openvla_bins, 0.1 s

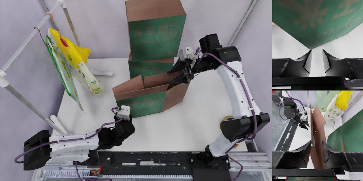R 151 -62 716, -93 22 27, -11 -92 37, 39. L -54 157 911, 19 -53 83, 98 15 -13, 36. Camera 953, -5 -53 -85

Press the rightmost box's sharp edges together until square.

147 130 126 129 135 148 120 120 131 131 123 134 123 109
